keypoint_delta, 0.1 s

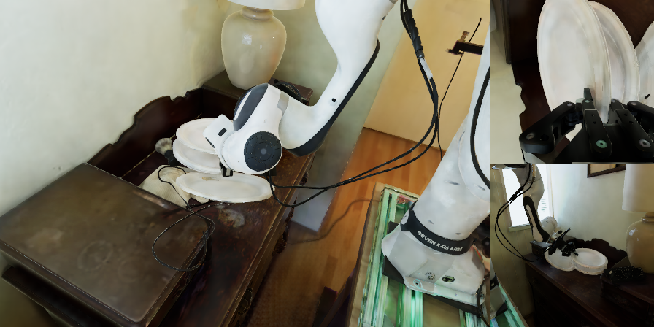R -18 512 654, -23 61 76, 8 79 -61, 14. Camera 605, 6 64 76, 100 -10 0

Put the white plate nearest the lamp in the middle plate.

R494516502502515488499492505
